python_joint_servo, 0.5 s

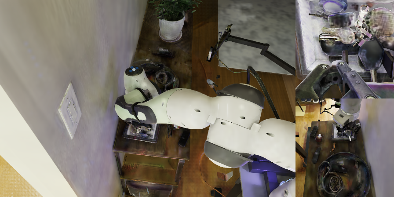R joints 3 61 -39 -85 43 129 43, 612 -331 33, -3 0 -100, 100 -6 -3, 53. Camera 489 334 1046, 7 -62 -78, -99 -12 0
arm.servo_j([0.044, 1.065, -0.687, -1.478, 0.751, 2.258, 0.744])
arm.gripper.move(0.053)

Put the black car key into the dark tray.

arm.servo_j([0.042, 1.071, -0.679, -1.483, 0.783, 2.291, 0.750])
arm.gripper.move(0.013)
